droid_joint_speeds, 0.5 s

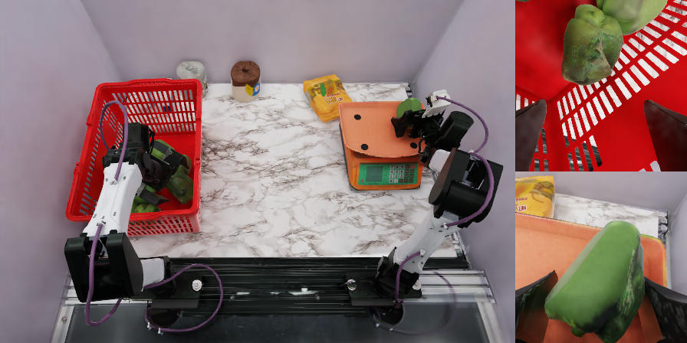R joints -27 110 59 38 -39 -11, 501 -442 143, 96 21 -18, 22 -97 4, 82. L joints 6 74 57 -52 7 -54, 268 287 140, 36 -7 -93, 79 -51 35, 103. Camera -159 45 959, 49 0 -87, 0 -100 0

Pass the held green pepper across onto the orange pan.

[0.00, 0.01, 0.01, -0.02, 0.00, 0.00, 0.58, 0.00, 0.00, 0.00, 0.00, 0.01, 0.01, 0.00]
